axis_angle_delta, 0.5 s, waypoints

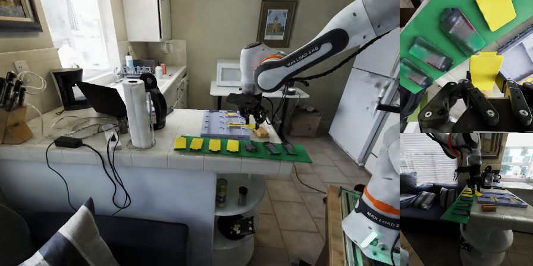R 485 -110 89, -4 -22 -98, 98 -21 1, 48. Camera 225 698 460, 50 -74 -45, -83 -56 1

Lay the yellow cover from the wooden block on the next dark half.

position: -1.8 1.6 -1.9; rotation: -0.36 0.02 0.93 25.9; gripper: 0.8
